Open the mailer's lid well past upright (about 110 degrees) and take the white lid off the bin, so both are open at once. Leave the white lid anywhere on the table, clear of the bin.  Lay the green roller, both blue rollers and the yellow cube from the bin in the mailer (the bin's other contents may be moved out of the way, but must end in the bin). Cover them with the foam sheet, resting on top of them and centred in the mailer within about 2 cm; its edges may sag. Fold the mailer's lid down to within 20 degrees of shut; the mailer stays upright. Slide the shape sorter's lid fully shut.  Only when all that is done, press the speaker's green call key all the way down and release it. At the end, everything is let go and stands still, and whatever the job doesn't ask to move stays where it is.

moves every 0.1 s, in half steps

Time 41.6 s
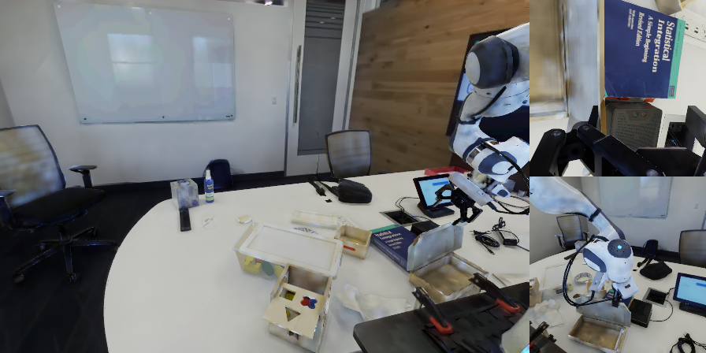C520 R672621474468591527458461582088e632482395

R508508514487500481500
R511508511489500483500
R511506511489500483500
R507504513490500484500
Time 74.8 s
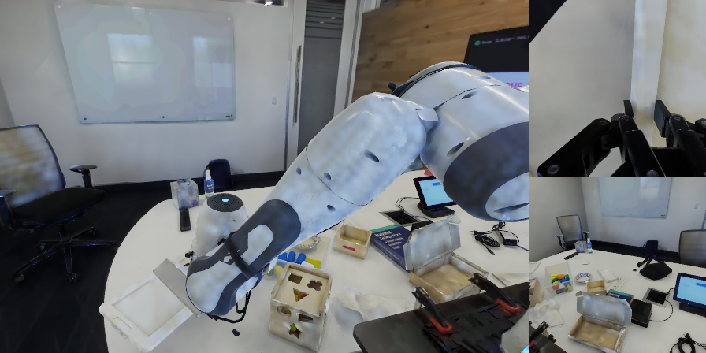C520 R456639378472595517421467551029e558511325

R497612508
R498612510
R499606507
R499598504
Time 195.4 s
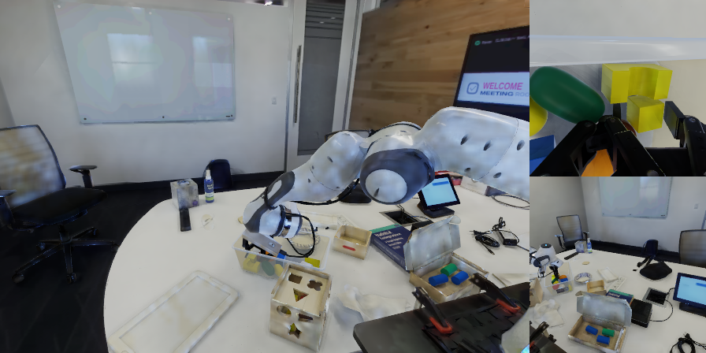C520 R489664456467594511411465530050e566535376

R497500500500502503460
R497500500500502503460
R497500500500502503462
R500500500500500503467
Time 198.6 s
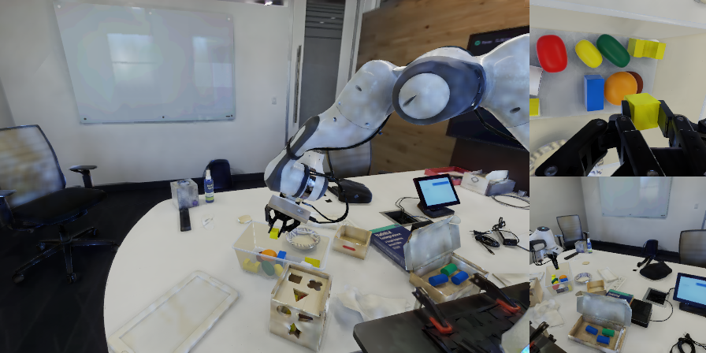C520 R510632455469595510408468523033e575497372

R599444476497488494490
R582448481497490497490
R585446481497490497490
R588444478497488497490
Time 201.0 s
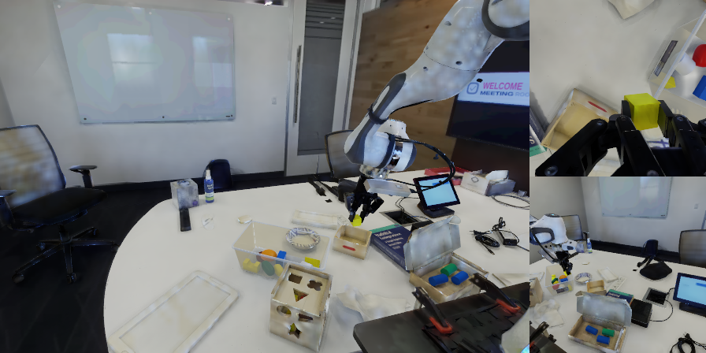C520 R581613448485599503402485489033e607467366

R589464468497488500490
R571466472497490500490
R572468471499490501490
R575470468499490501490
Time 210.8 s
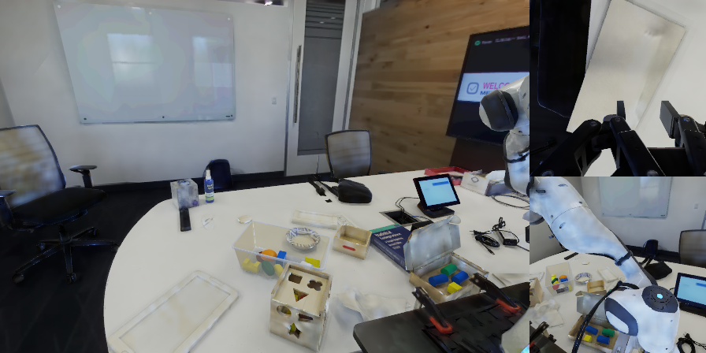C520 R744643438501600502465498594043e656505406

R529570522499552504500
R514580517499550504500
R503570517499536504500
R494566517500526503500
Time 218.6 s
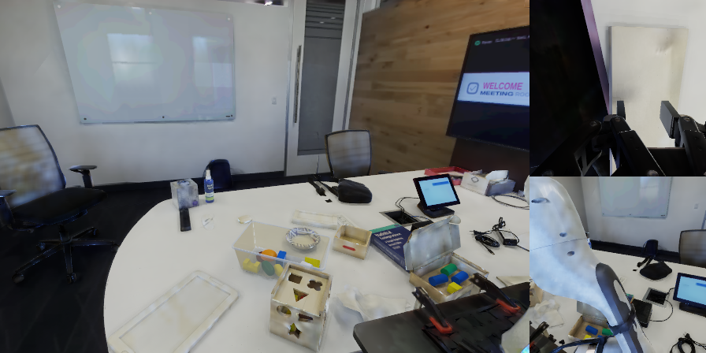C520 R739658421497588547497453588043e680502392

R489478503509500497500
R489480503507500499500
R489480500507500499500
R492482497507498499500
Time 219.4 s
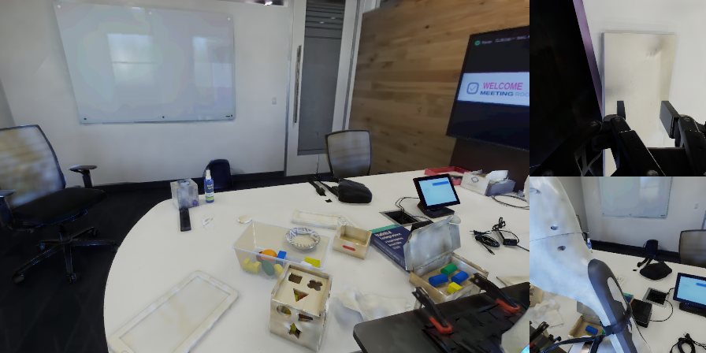C520 R737655422497586550496450586043e680499391

R503504500
R503504500
R503504500
R503504500
R503504500
R503504500
R503504500
R503504500
R503504500
R501504501
R500504500
R500504500
R500504500
R501504501
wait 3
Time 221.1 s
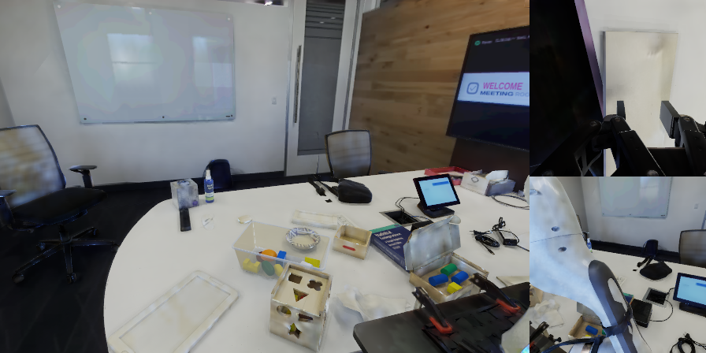C520 R738655422497586550495450586043e680500391

hold
hold
hold
hold
R516512493499502501510
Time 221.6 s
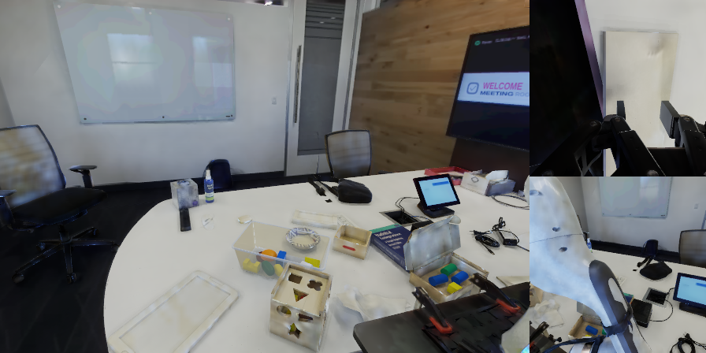C520 R738655422497587550495450586043e680500391

R533522488499502501510
R547534482499502501508
R551540481
R541534482
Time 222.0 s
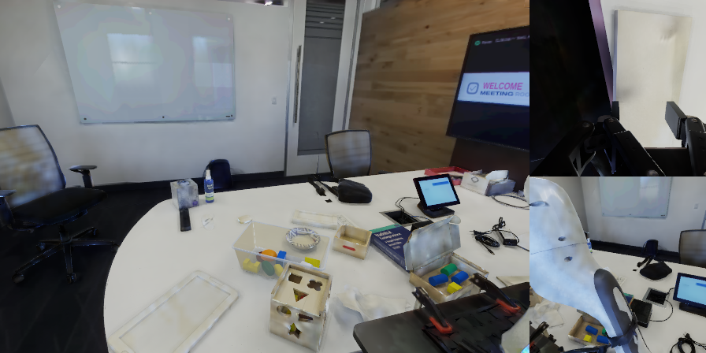C520 R744659420499587549495451587053e682504392

R533534485
R524532490
R520530495
R514528497
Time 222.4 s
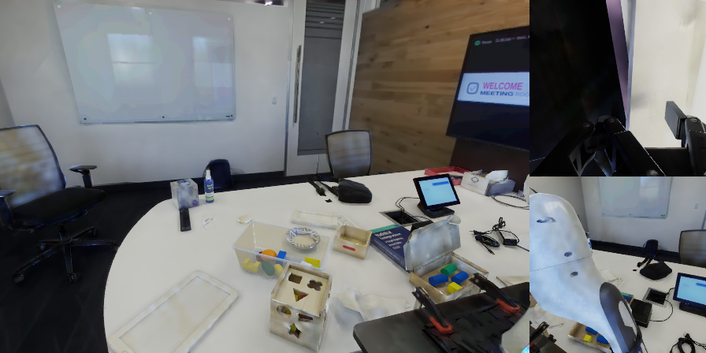C520 R747663418499587549495451587052e685509392

R508526500
R506524500
R503520500
R503516506
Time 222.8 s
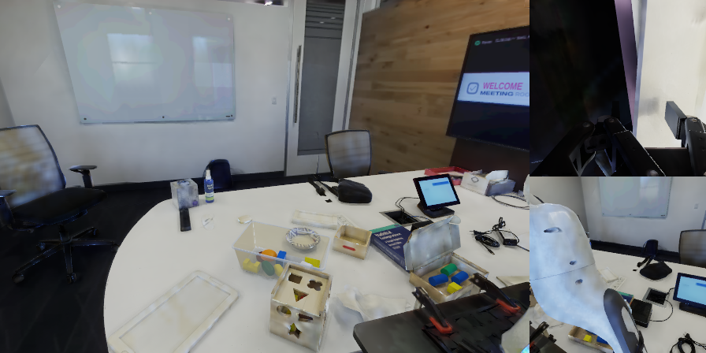C520 R748666418498587549494451587052e685512393

R501514510
R501510510
R500508508
R500506506
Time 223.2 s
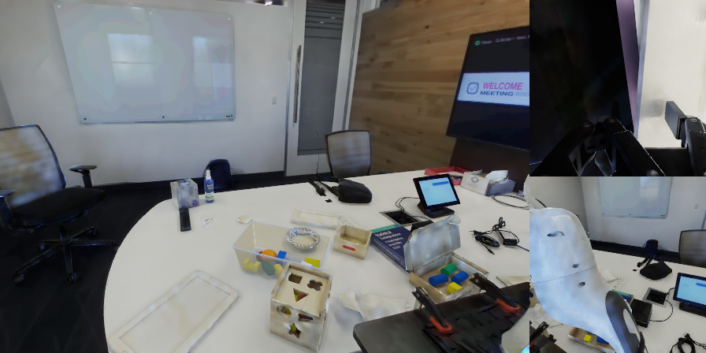C520 R748668419498587549494451587052e686513393

R500504506
hold
hold
hold
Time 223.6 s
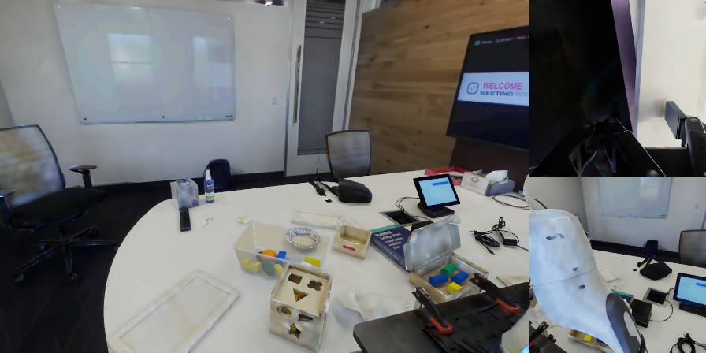C520 R748668420497587550496450587052e687514393

hold
hold
R496498499
R496498499
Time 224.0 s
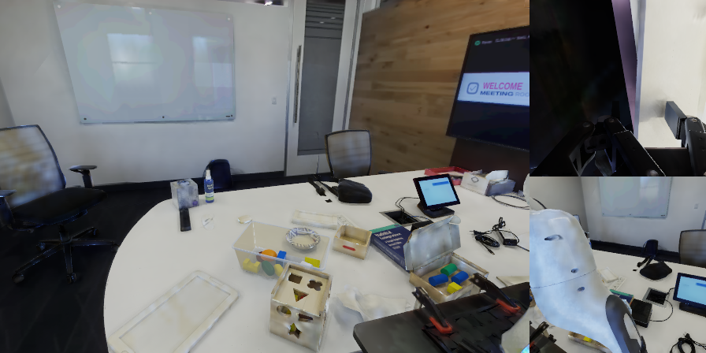C520 R748668419497586550497450586052e687514392

hold
hold
hold
hold
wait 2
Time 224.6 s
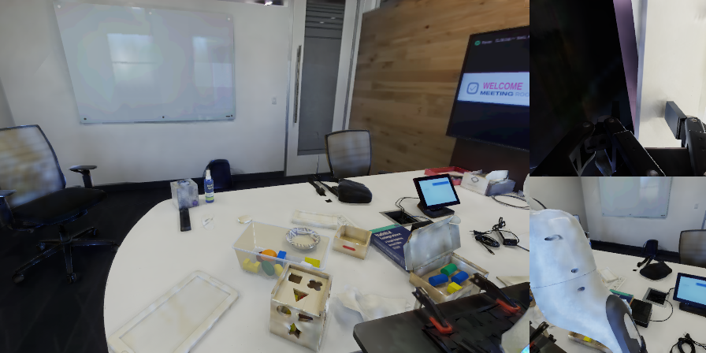C520 R748668419497587550496450587052e687514392

hold
hold
R497496500
R499496501
R497496500
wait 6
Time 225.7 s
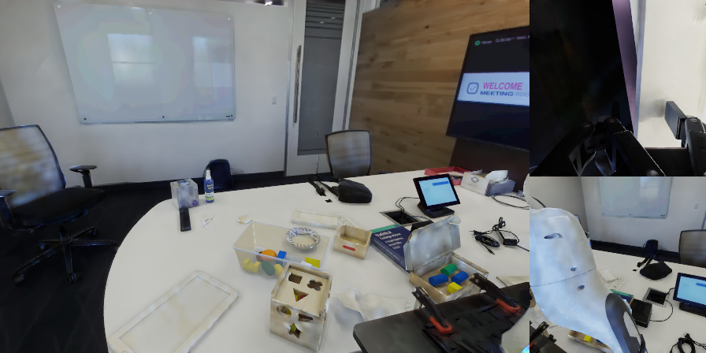C520 R748668419497587549496450587052e687513392

hold
hold
R501496501500500500460
R501494501500500500460
R500488500500500500460
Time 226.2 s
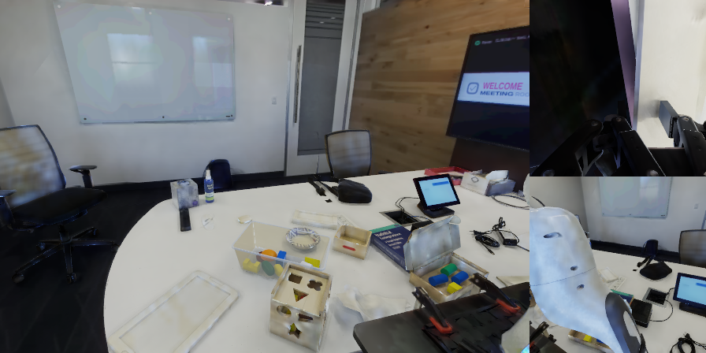C520 R748668419497587550496450587041e687513392

R500486500500500500460
R501482499500500500469
R501482499500500500478
R500464506508502500485
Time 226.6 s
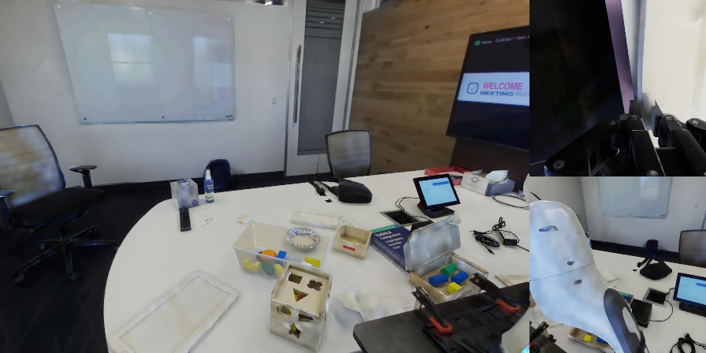C520 R748665420497587550496450586015e687511392

R500446514518502502485
R498426524528502500485
R500410531537500500490
R504400533534500500490
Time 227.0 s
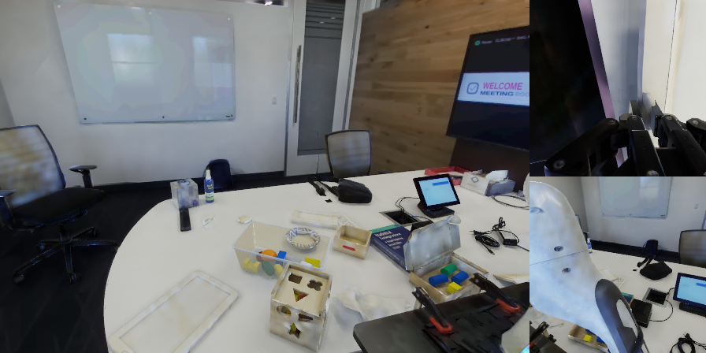C520 R747656423497582557497443582015e686504389

R507396530531502500490
R507396533523502497490
R501398533516500499490
R498402533511498500490
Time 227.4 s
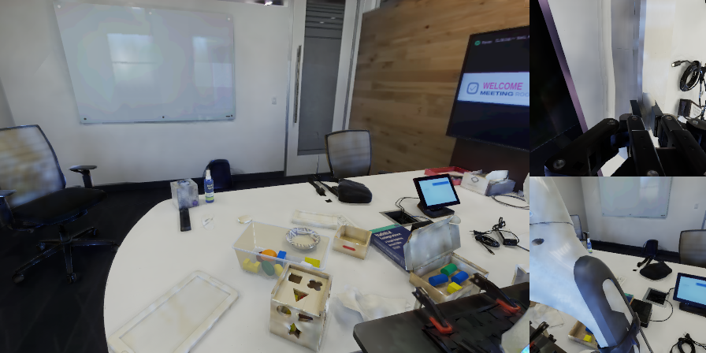C520 R748643428498576564497436576015e684496385

R494406531508498500490
R496434521
R496460510
R497484500
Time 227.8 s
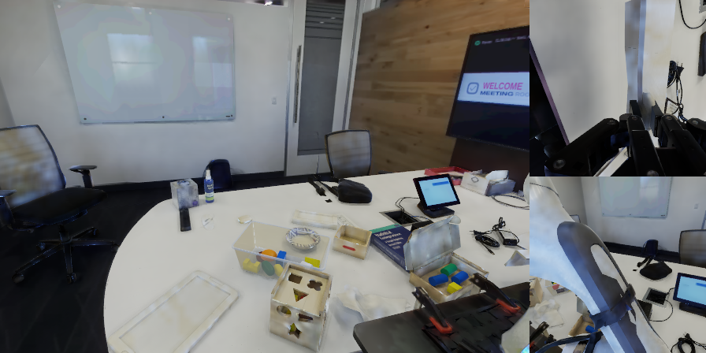C520 R747633432498574567496433574015e681489382

R501498496
R504500496
R507500499
R506498500
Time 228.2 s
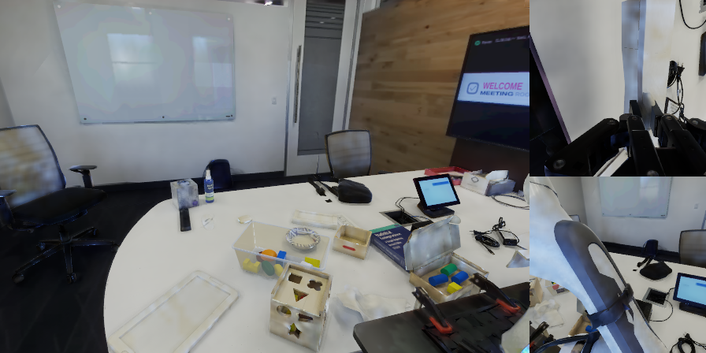C520 R747633431498575566496434575015e680488382

R504500501
R501500504
R501500504
R501500504
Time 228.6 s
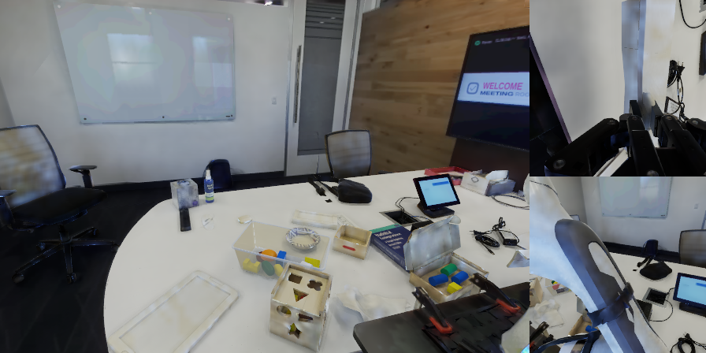C520 R747632431498575566497434575015e680488382

R503502503
R503502503
R503502503
R504504501
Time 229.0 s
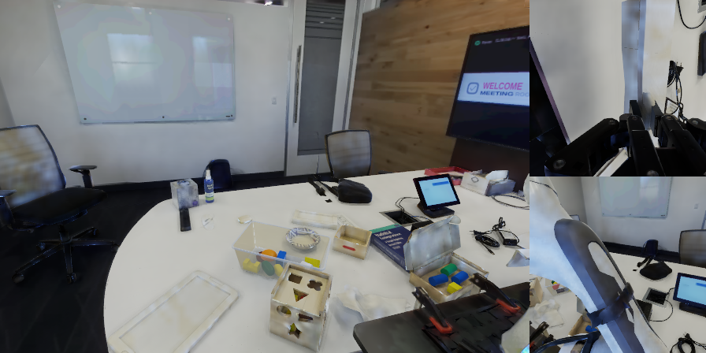C520 R747632431497574567497433574015e680488382

R504504501
R504504501
R503504500
R503504500
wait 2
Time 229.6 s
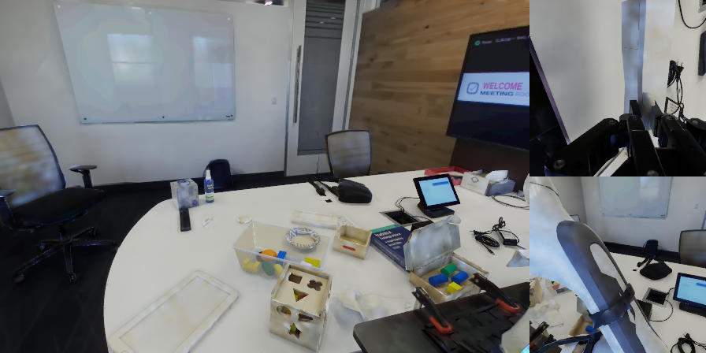C520 R747633431497574567496433574015e680489383

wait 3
R469496500500496500490
R439494501499492501490
R436494501499490501490
R415488499499488499490
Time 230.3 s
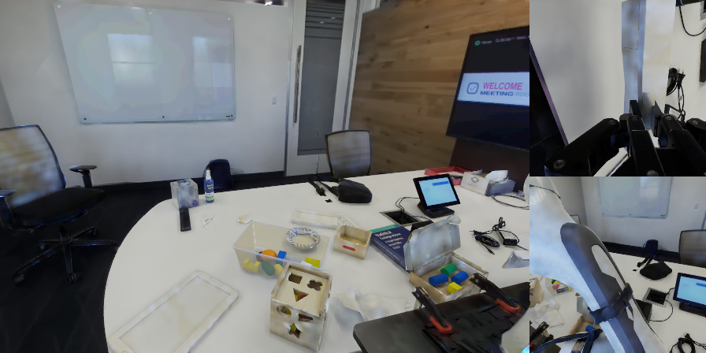C520 R743634432494575566496434575015e679489384

R402480500500484497490
R402476498501484496490
R395472496501484496490
R393470496501484496490
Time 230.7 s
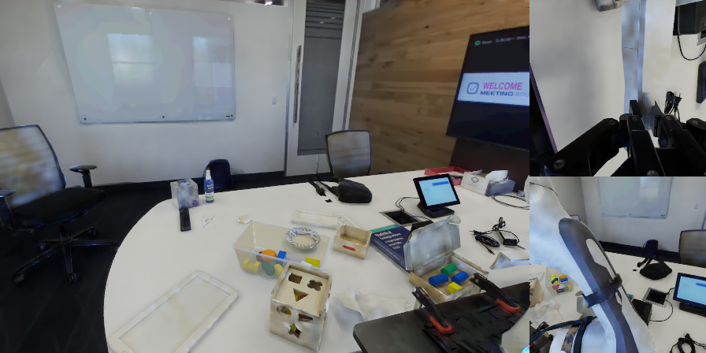C520 R731634432489575565491434575015e675486384

R400470495501486496490
R397472495500486494490
R394472495501486493490
R401474493500486492490
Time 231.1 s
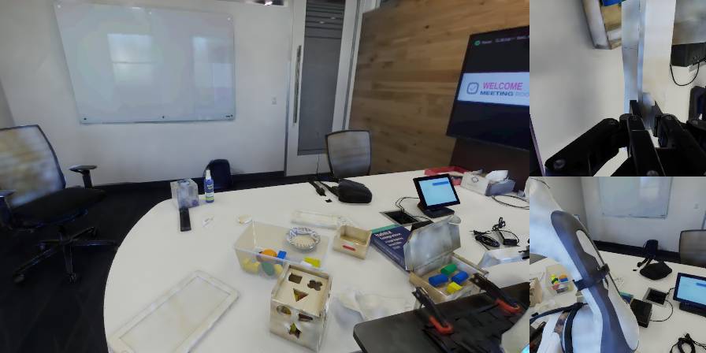C520 R717633433483575564485434574015e671482383

R401474493500488492490
R400474492499488490490
R408476492499488490490
R404476491497488491490
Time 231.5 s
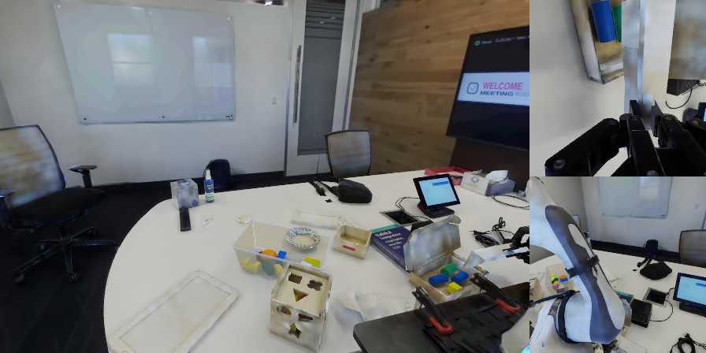C520 R703632433478575563480434572015e666478382

R401476490497486491490
R408476489500488492490
R405476489500488492490
R404476488499488490490
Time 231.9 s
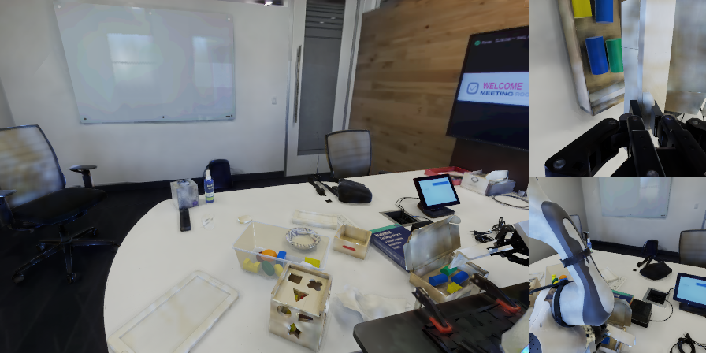C520 R690631434474575561475434571015e661475381

R412476488499488490490
R408478492499488490490
R405478495500486492490
R415482493500488492490
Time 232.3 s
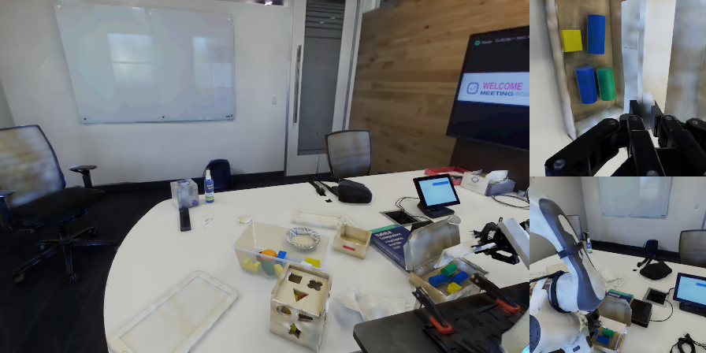C520 R677630435470575559470434569015e657473380

R422492509500490492490
R428500526503494492490
R447502523503496492490
R462520521501498493490
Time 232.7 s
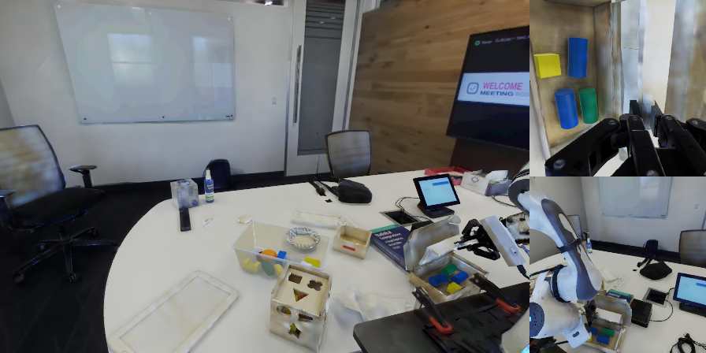C520 R666629439467573560469432566015e653472381

R477538520500498492490
R491550514500500492490
R494558511499498493490
R497558503496498493490
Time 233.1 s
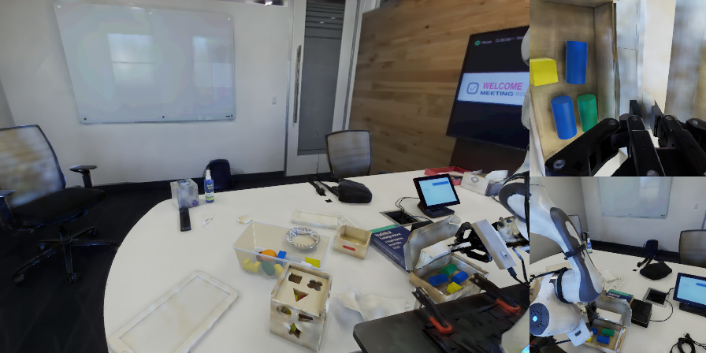C520 R664635441468574559468433567015e653476386

R500556497494498491490
R507546485489500489490
R513540473485500484490
R517534463478498480490
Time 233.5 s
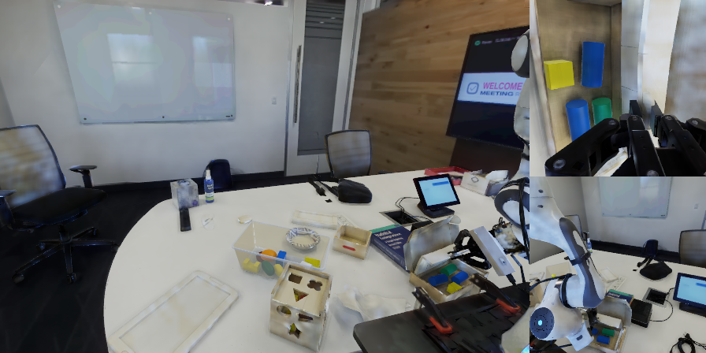C520 R665641439469577555467437570015e654480390

R520532458473498479490
R519532459472498480490
R517532461472500480490
R512524469478500486490
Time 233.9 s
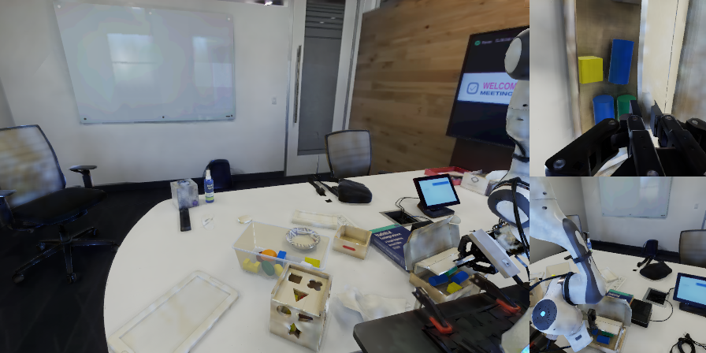C520 R668645435474584547462446575015e652481391

R512524472479500487490
R512524472479500487490
R512522472479500487490
R509518477485500490490
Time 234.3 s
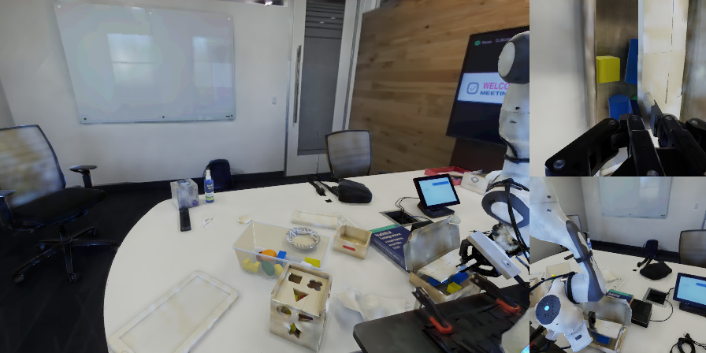C520 R670648432479589540460455579015e650483394

R506516480485500490490
R506514477485500490490
R507514476485500490490
R507514476485498490490
